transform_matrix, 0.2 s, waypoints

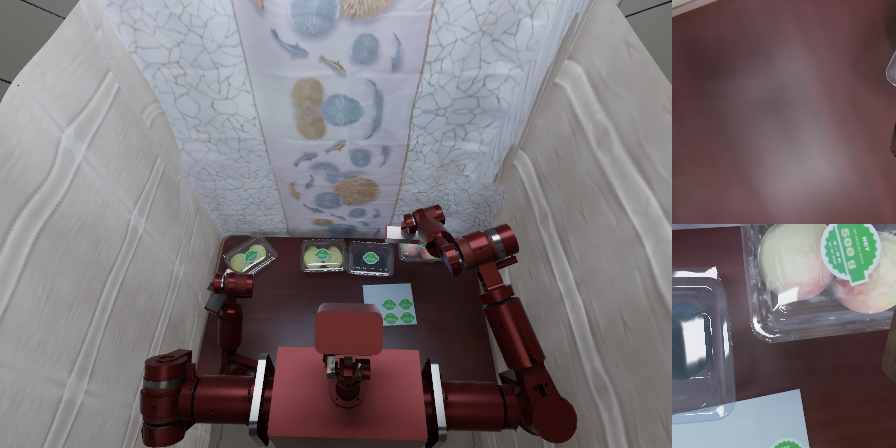R 564 -201 194, 35 -12 -93, -10 -99 9, 73. L 374 415 135, 26 23 -94, 91 -39 16, 74. Camera -130 0 1373, 54 3 -84, 3 -100 -2
right matrix: 0.931 -0.099 0.352 0.564 -0.061 -0.991 -0.119 -0.201 0.361 0.089 -0.928 0.194; gripper: 0.073
left matrix: 0.334 0.906 0.260 0.374 0.891 -0.394 0.228 0.415 0.308 0.155 -0.938 0.135; gripper: 0.074

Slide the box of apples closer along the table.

right matrix: 0.934 -0.097 0.343 0.562 -0.060 -0.991 -0.116 -0.203 0.352 0.088 -0.932 0.192; gripper: 0.074
left matrix: 0.705 0.602 0.375 0.426 0.361 -0.760 0.541 0.398 0.611 -0.246 -0.753 0.133
